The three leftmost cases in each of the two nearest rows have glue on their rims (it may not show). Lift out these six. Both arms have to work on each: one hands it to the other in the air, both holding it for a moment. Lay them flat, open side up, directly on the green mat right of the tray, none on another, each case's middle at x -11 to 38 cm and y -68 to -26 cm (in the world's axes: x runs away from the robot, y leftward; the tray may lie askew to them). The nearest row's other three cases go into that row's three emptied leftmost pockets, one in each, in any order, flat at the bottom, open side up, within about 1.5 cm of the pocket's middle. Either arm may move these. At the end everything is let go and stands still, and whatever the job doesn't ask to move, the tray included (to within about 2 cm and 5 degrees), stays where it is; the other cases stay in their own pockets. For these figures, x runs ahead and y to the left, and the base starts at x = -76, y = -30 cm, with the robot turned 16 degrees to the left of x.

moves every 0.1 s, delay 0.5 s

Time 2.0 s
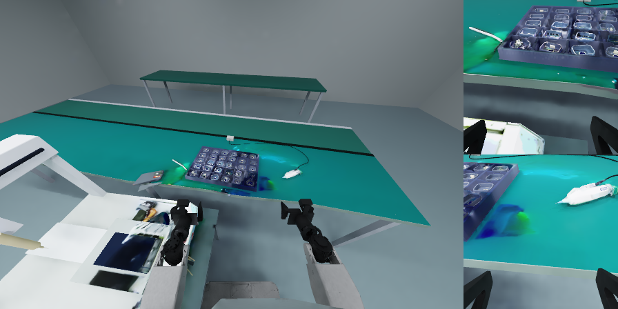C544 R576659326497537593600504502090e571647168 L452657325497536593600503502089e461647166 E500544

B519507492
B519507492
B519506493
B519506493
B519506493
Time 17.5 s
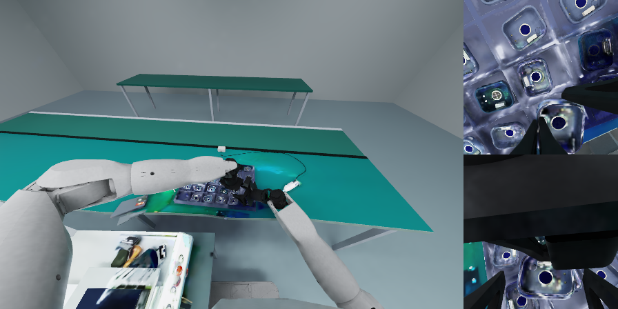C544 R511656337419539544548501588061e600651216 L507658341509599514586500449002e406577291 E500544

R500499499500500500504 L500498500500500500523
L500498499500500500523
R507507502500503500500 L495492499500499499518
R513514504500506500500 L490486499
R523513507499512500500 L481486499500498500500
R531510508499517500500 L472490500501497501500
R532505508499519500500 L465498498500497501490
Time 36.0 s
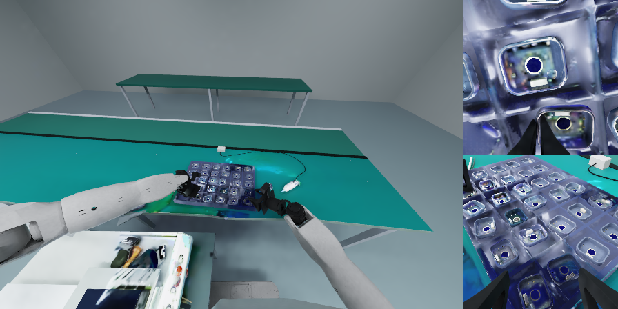C544 R531655331432540562568501573060e615647200 L451674340506598517595499470004e378581259 E500544

L498500498
hold
hold
hold
hold
L500497500
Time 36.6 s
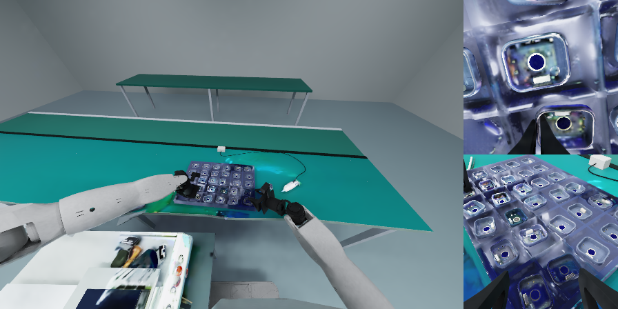C544 R531655331432540562568501573060e615647200 L451674340506598517595499470004e377581258 E500544

L500494500
L500494501
L501495502
L502495502
L502495502
L502496502
L502497502
L501498501
L501498501
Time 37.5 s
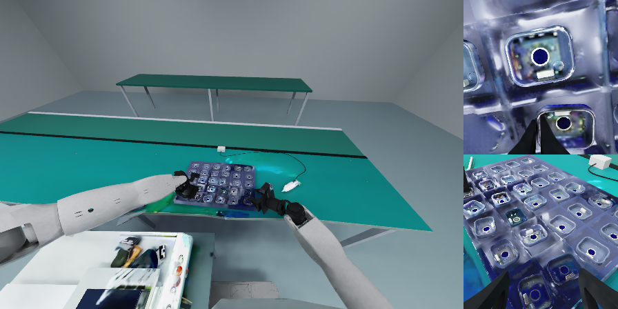C544 R531655331432540562568501573060e615647201 L450674339506598517595500470004e377581257 E500544

L501498501
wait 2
R497498499500498500500 L500496501
R494497499500497500500 L500493502
R493497499500497500500 L500489502
R495496501501497500500 L500486502
R495497500501496500500 L499484502
R495498500500496499500 L498483501
R495497500500497499500 L503474501501501501497
R495496500501497500500 L508466501501503501497
R497497500 L509471502
R497499501500498500500 L519484504501503499497
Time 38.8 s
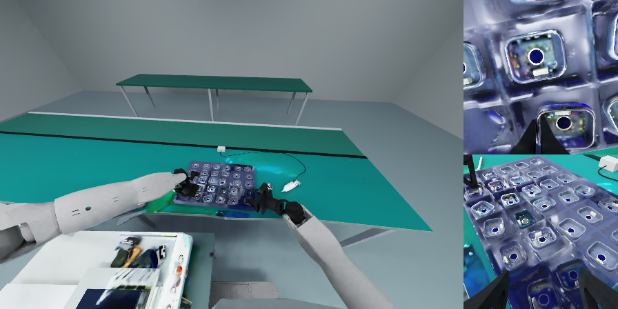C544 R528655330429540558564502577060e616646202 L451671339506599516595499470004e376579257 E500544

R496499502 L529494502500503500497
R496499502500498499500 L537498500499504500497e515499524
R496498503 L544498500499505499497e518499528
R496499504501498500500 L542493506501505499497
R496500504 L540492509502504499497
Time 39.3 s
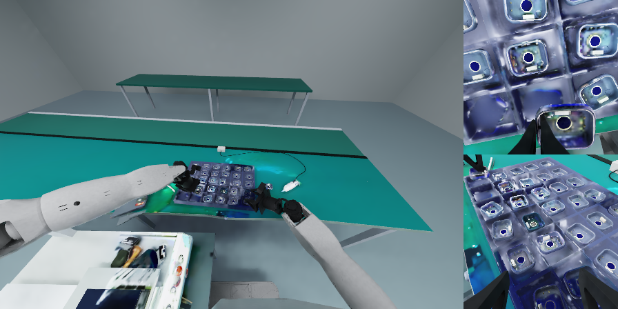C544 R526654329426540554559501580060e617646205 L454658340506598517594500467004e376576259 E500544

R495500503500498500500 L540498504501504500497
R495499503 L540500502501504500497
R496499505500498499500 L539500502500504500497
R495499504 L539499503500503499497e523495527
R495499504501498500500 L538498504501503500497e524493527
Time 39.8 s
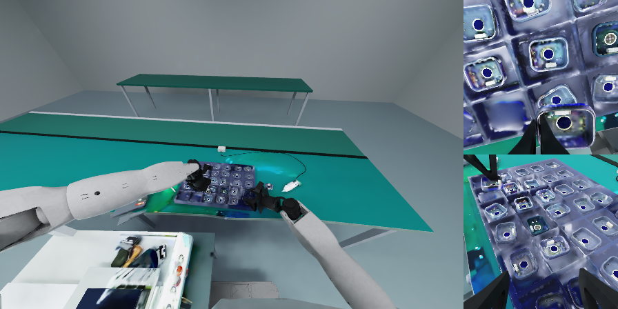C544 R524654330424540552557501582060e617646208 L470658340507599515592500461004e383577268 E500544

R496499504 L536494506501504500497
R497500503 L526494506
R497498502500499500500 L520498503
R497498502 L516500502501501500497
R497499503 L516500503
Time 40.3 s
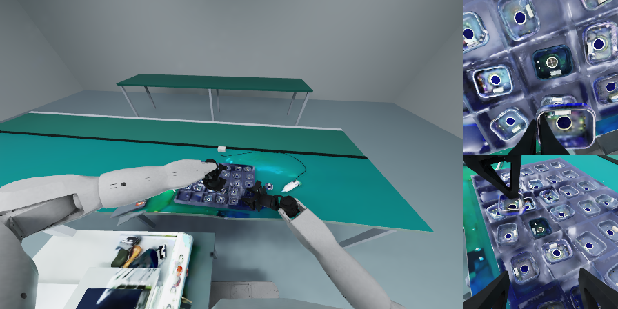C544 R521655331423540549554501584060e616646211 L488659340507599514589500455004e393578279 E500544

R498499502 L515500502500502500497e511493511
R497499501500499500500 L513500501e510492510
R498499501 L510497504
R499498502 L509496505
R499498502 L508498503
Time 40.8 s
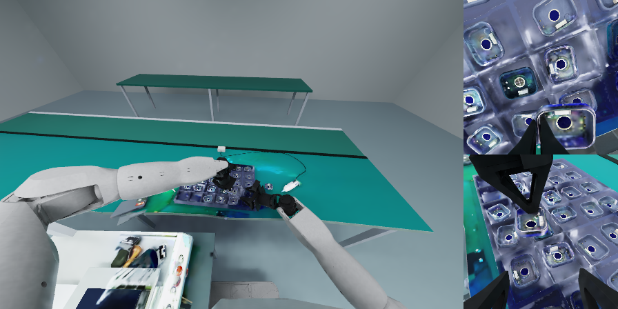C544 R520655332422540548552501585060e616646212 L499657341509599515588500452004e400578286 E500544

R498499502 L508500501501501500497
R498499501 L508499501
L505499501
L502500501
hold
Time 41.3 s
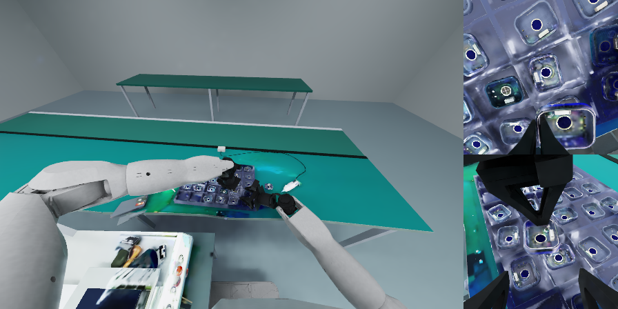C544 R519655333421540547551501586060e616646213 L504657341509599514587500450004e404577290 E500544

hold
hold
hold
hold
hold
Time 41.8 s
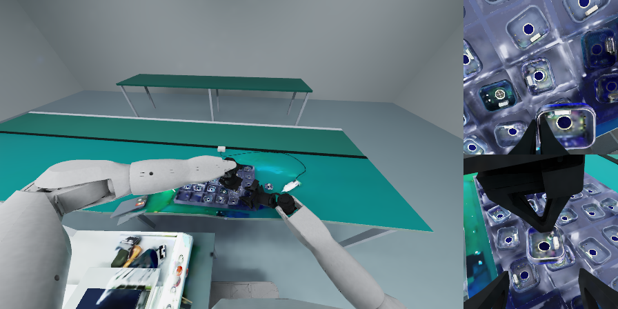C544 R519655333421540547551501586060e615646214 L506657341509599514586500449004e406577291 E500544

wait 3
R494500505500499500500
R488501508500498500500
R487500509
R490499508501498500500
R493500506
R494500506
R494499505
R493500504
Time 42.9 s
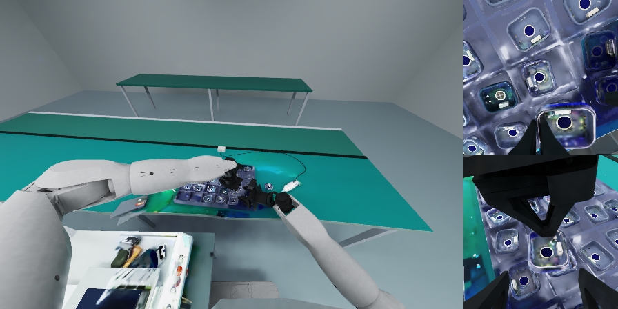C544 R516656335421540546550501586060e614647216 L507657341509599515586500449004e406577291 E500544

R494501504500499500500
R496500504500499500473
R498499503500500500473
R499498501500500500485
R499499499499499501494
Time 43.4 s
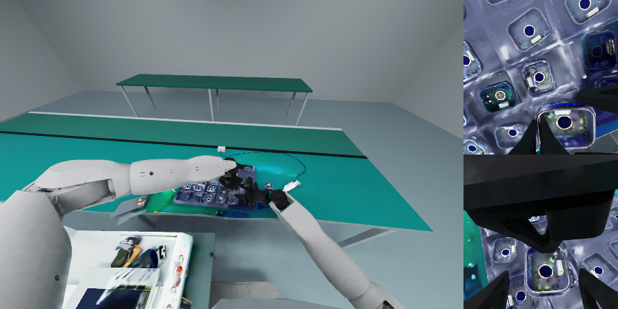C544 R512656337420540545549500587060e611647220 L507657341509599515586500449004e406577291 E500544

R499499499500499501494
R499499499500499501494
R499499499500500500504
hold
hold
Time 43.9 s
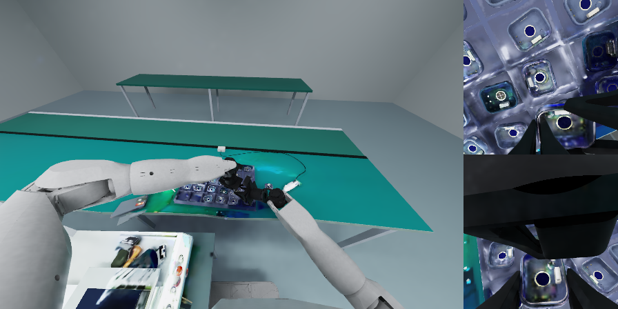C544 R511657339420540544548500588039e610648222 L506657342509599515586500449004e406577291 E500544

hold
L500498500500500500515
L500498500500500500515
R506507500499503500500 L496492499499498500512
R514514500500506500500 L492486498500496500500
R524512500500512500500 L487486498501493499500
R531509498499517500500 L481489498501491499500
R532505497499519500500 L474498496500488500500e483490490
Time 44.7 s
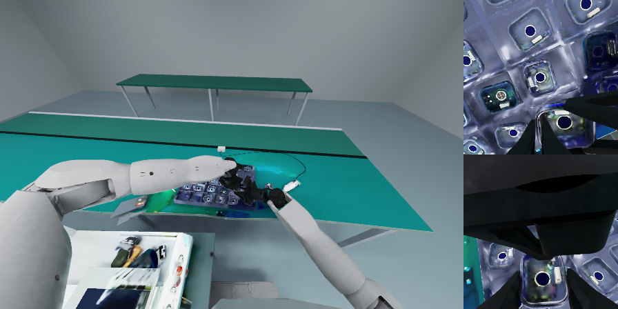C544 R511657339420540544548500588039e610648221 L506657342509599515586500449011e405577291 E500544

R529503495499518500500 L472502494499487501500e484485491
R528504495499518500500 L473502495500487501500
R530503496500519500500 L474498498501487500500
R531503497500519501500 L473500496500487500500
R530501495499519501500 L472501493499487501500
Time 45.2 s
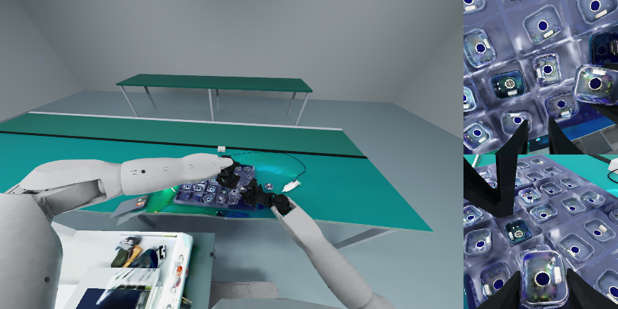C544 R521660340430540559564499577039e609649212 L502653341508598516591499459017e402574289 E500544

R531499497499519500500 L472503491499487501500
R531498498500519500500e472481474 L472501493499487500500e487487484
R531500498500519501500 L471501494499487500500
R530499497500519501500 L472503491499487501500
R529503497500519500500e469477484 L472505492499486501500e491489485
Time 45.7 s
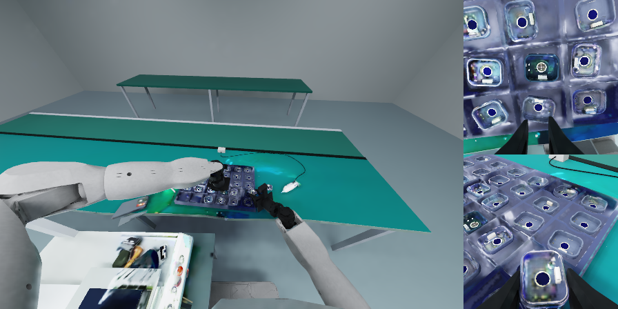C544 R531663346452539579585500552039e597649203 L485656345505598518598499481017e390569289 E500544

R530506497499519500500 L474506491498486501500
R526510498499519501500 L477511492498488501500
R520513499500518500500e468499496 L480512494499490501500e491506486
R510511499500512500500e478506498 L487510496500494500500e493509490
R503512499499505500500e489509500 L492510497499497500500e495510493
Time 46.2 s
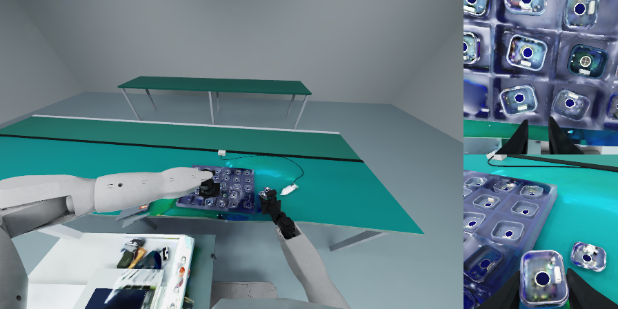C544 R543671345481539590598500520039e580649191 L469666341501598519600498503017e381573281 E500544

R504513500 L494512499500497500500
R506515500500502499500e500507501 L497512498
R505513500e501507501 L497511497
R504511501 L498510499
R504509501501502500500 L498509498499499500500
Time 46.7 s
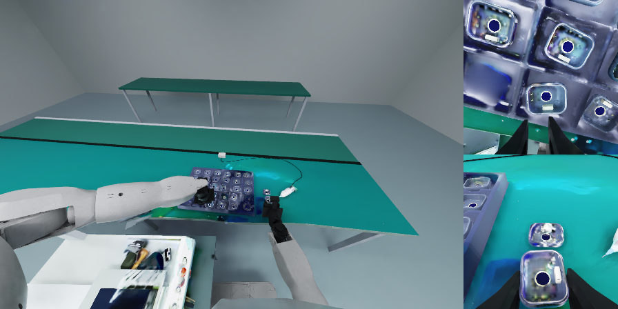C544 R555681340505540591600500494039e570648183 L464675334498598517598499519017e382577272 E500544

R504509500 L497508499
R503508501 L498508499500498500500
R502507501 L499507499
R503505501 L500506498e501509497
R503504500 L500504499e500508497
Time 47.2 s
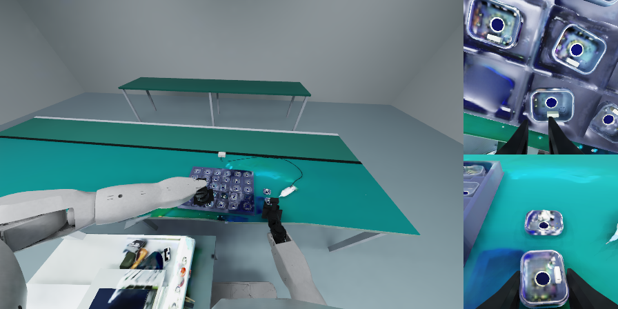C544 R556685339507540591600500492039e569648183 L463677334497598518598499521017e382578271 E500544

R502504500 L499504497
R503504499 L498504497
R502504499 L498502499
R502503499 L498501499
R502502500
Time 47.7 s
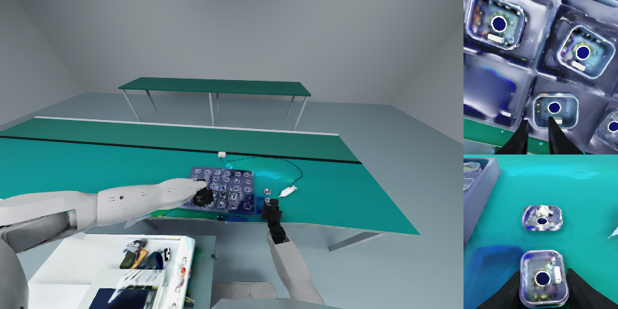C544 R556687339508539592600500491039e569648184 L463678335497598518597498523017e382579270 E500544

hold
hold
hold
hold
L500502500
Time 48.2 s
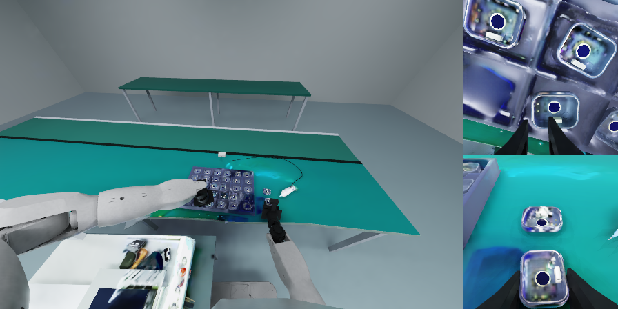C544 R557687340508539592600500491039e569648184 L463679334497598518597499523017e382580270 E500544

L500504501500502501500
L500506501
L499508502
L501508500e502513495
L502508499e502515493
L501512497
L498512496
L500509500
L501509501
L501509500e502514494
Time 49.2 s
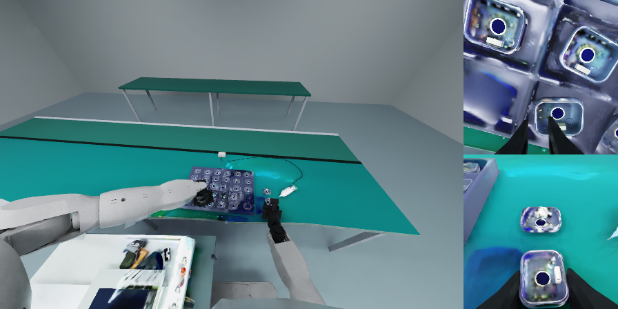C544 R557687340508539592600500491039e569648184 L462680335497598518598499521017e383582269 E500544

L500506500e501512494
L500506497
L499506495
L499502500
hold
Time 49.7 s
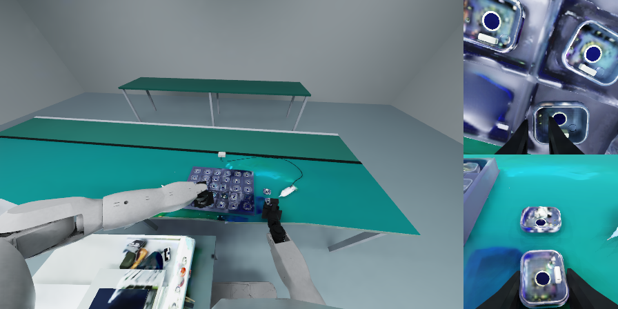C544 R557687340508539592600500491039e569648184 L462684335497598518598500521017e383585268 E500544

hold
R500500500500500500514 L500501500500499500483
R500500500500500500513 L500501500500498500483
R499484501500497500509 L501500500500499500495
R497469501500494500500 L501500500
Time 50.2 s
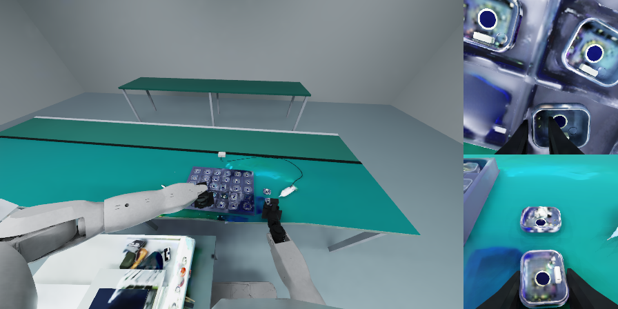C544 R557687340508539592600500491039e569648184 L462685334497598518598500521017e384587267 E500544

R499472501502495500500
R495476500502490499500 L502495501
R489478497500483500500 L502492501
R486475495501480499507 L501487503
R483476495502481499507 L501484503
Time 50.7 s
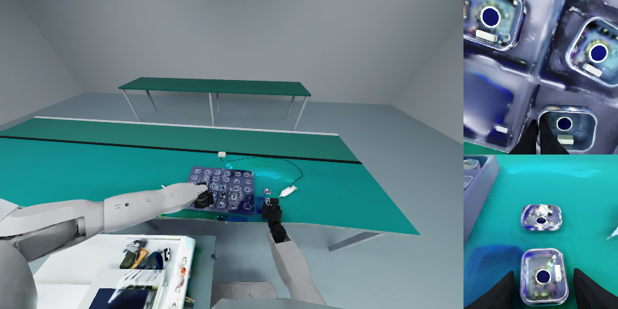C544 R556685340506541591600500493051e571648184 L462685334496598517598500522004e384587267 E500544

R477483493501481499500 L504474504501506499497
R471486492500480499500 L506465506501512499497
R471488493501480499500 L516469508501516500497
R473487495502481500500 L526477511502516500497
R487492498502489499500 L523489506501511500497
